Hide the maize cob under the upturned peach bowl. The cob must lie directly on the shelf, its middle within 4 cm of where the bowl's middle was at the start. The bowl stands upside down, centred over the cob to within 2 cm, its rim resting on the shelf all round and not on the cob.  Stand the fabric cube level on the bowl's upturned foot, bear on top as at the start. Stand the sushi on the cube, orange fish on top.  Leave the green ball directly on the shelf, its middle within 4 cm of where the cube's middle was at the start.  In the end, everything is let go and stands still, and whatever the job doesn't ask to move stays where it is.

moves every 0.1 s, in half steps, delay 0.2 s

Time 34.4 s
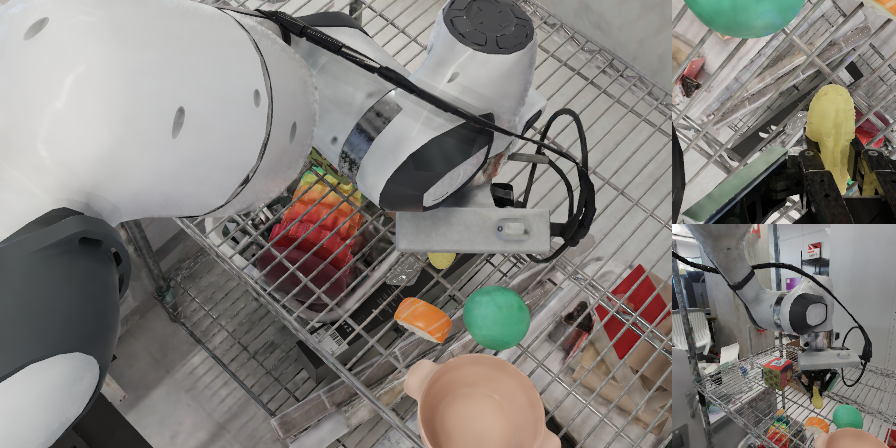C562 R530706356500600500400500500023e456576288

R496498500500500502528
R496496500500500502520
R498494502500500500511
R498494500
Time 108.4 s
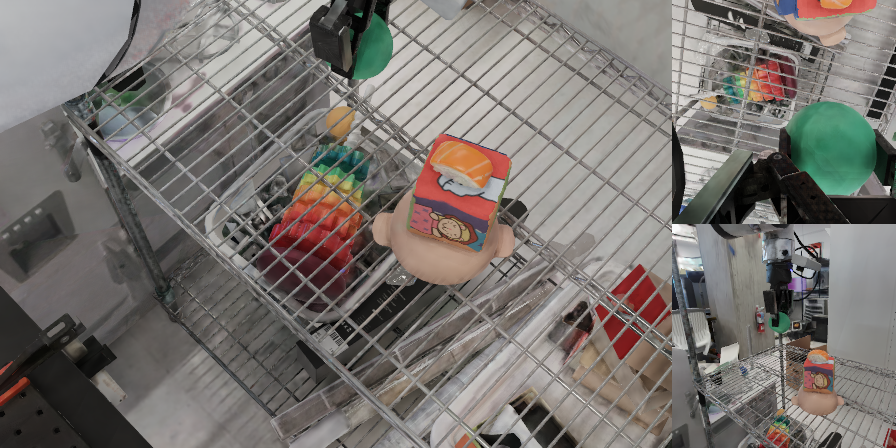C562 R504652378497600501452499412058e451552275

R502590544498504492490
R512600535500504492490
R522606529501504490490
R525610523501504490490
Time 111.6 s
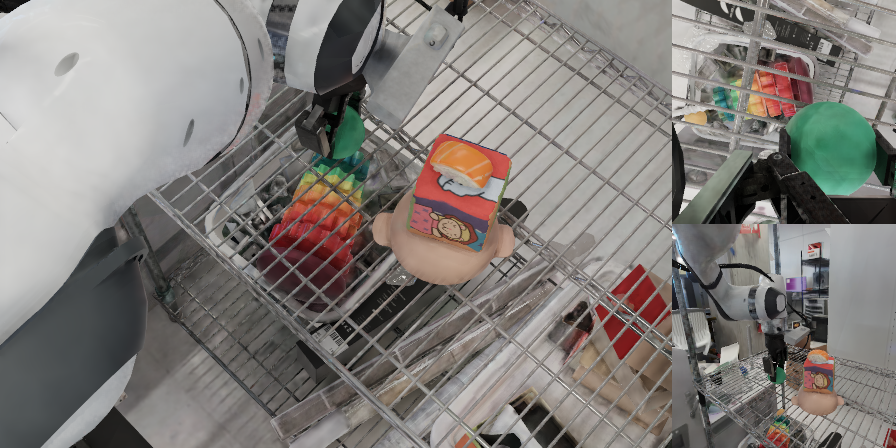C562 R501702386500600500451500413058e456581290

hold
hold
hold
R498500498500500500532
R498500498500500500532
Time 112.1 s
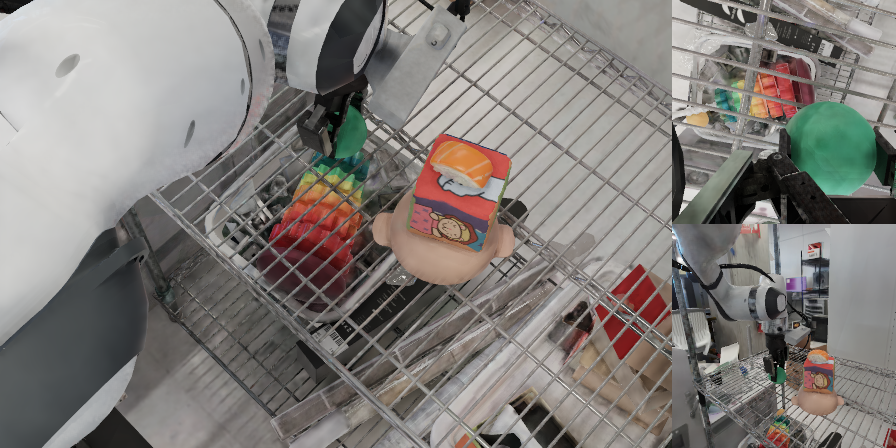C562 R502702386500600500451500413058e456582290

R498500498500500500532
R498498498500500500524
R498498498500500500515
R498498498500500500506
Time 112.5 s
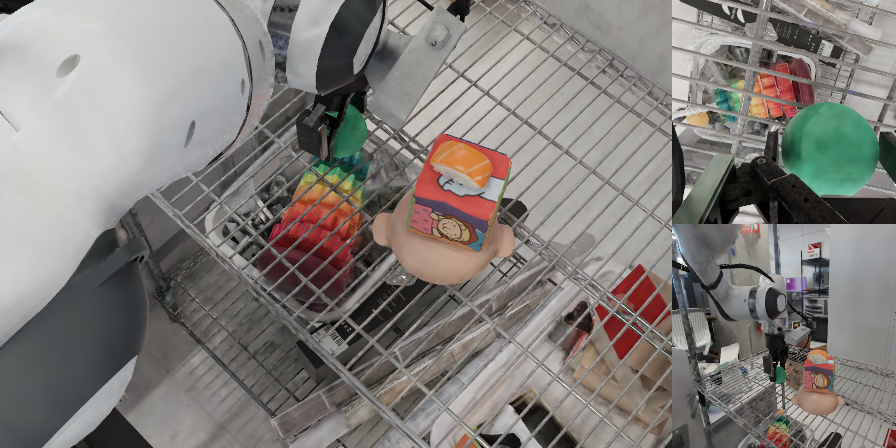C562 R502703386500600500451500413083e456582290

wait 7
R498484498
R500470498
R500438498
R498410496
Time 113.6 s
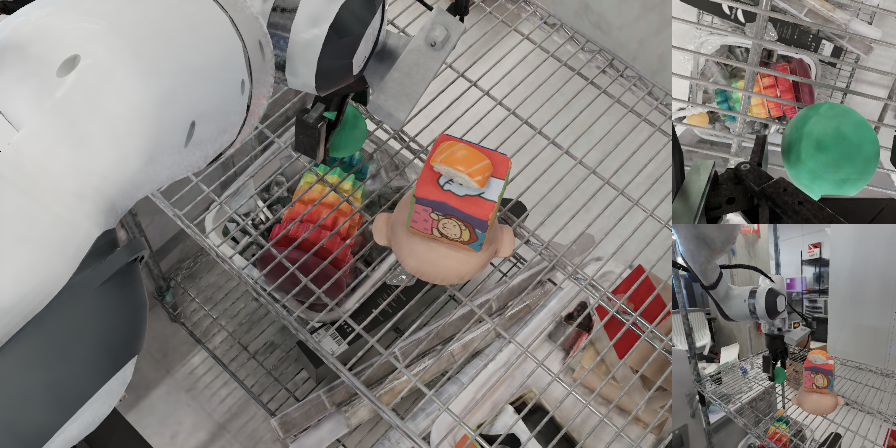C562 R502702386500600500451500413089e456581290

R494384492
R491370486
R487374481494502504500
R483386479494502506500
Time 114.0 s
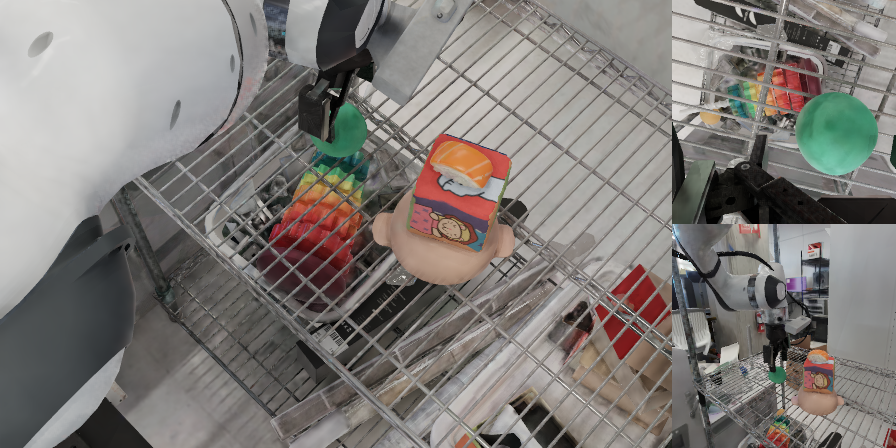C562 R504690389503600502451503413089e455575289

R481412479494502508500
R479432481494502508500
R479460483496500508500
R479478485496500508500
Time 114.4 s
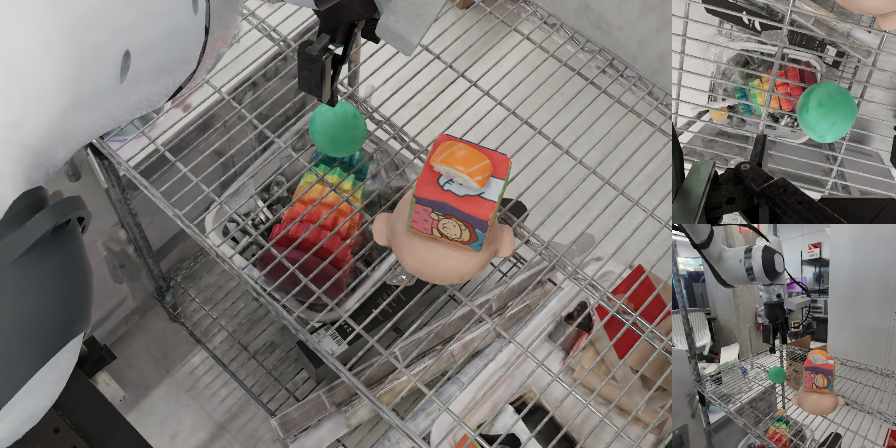C562 R504675388504600501451503413089e453567286

R479490487497500510500
R481492487497502510500
R483492489499502510500
R483490491499502510500
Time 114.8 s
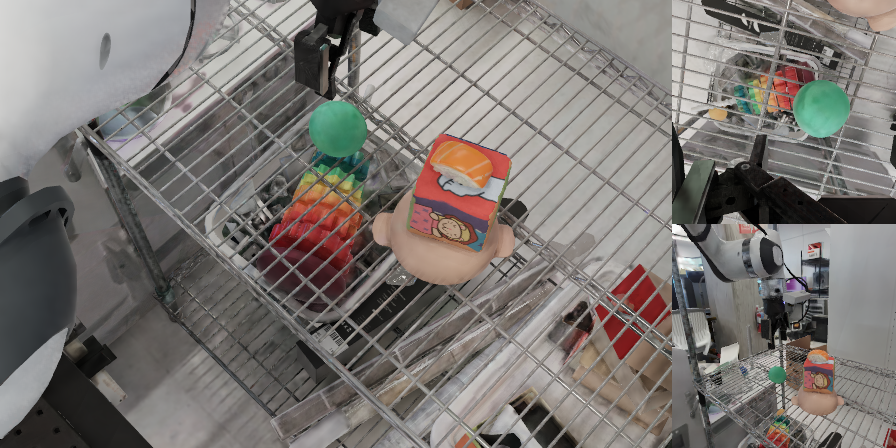C562 R504674387504600500451502413089e452565285

R488490493498500508500
R492490494
R496494496
hold
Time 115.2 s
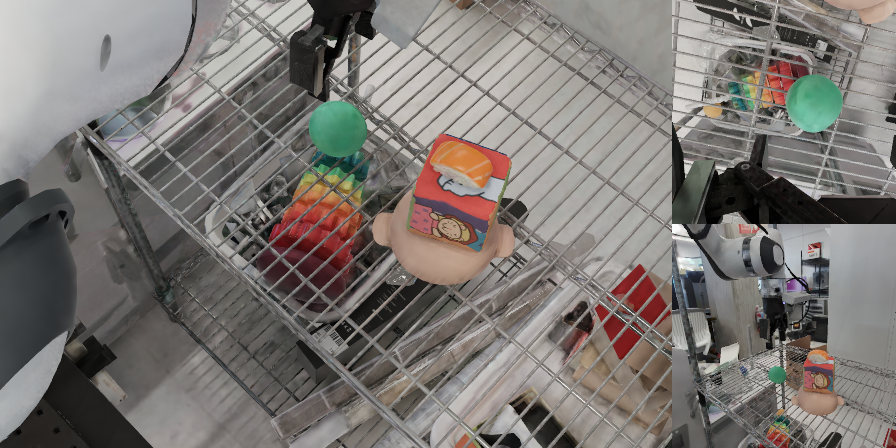C562 R502673386500600500449500414089e452565285

hold
hold
hold
hold
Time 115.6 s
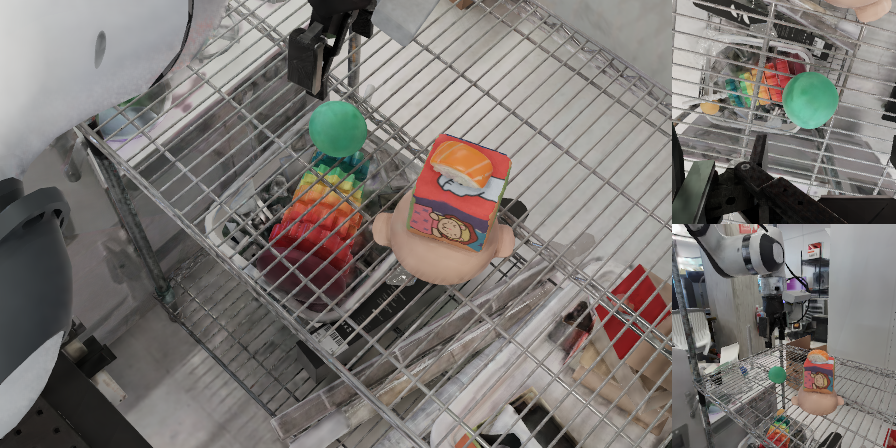C562 R502672386499600499450499413089e452564285

hold
hold
hold
hold
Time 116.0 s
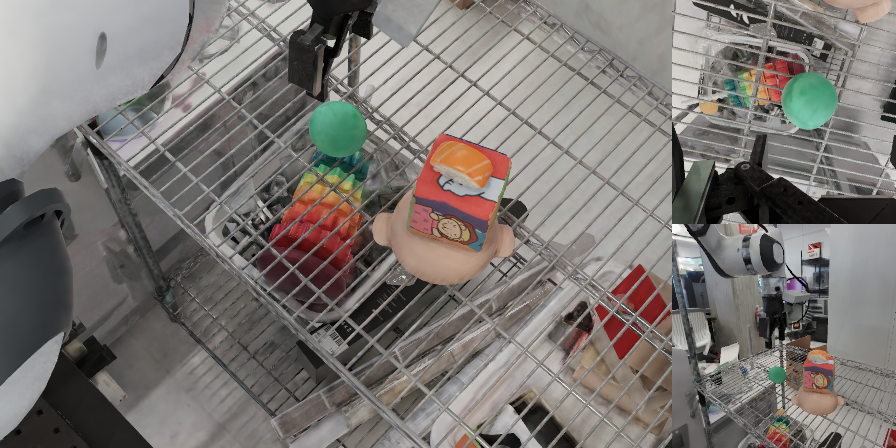C562 R502672386499600499451499413089e452564285

hold
hold
hold
hold
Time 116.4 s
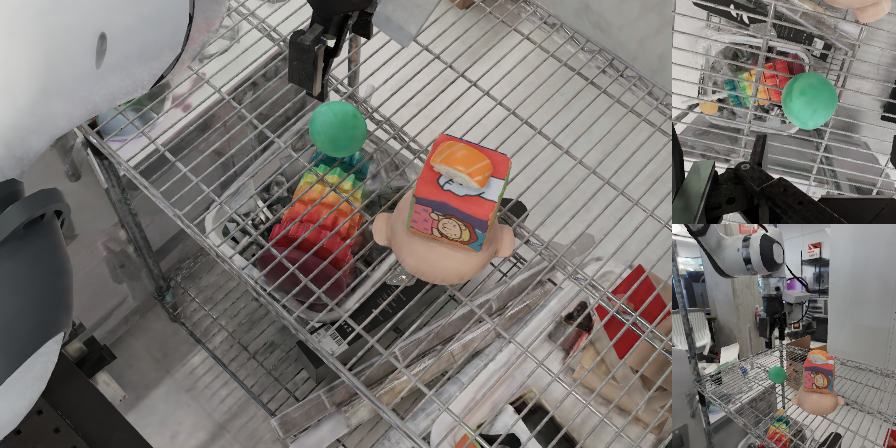C562 R502672386499600499451499413089e452564285

hold
hold
hold
hold
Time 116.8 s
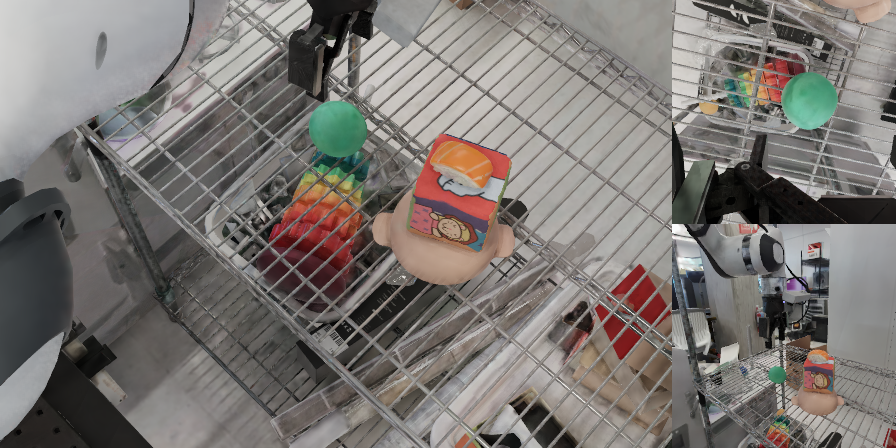C562 R502672386499600499451499413089e452564285

done
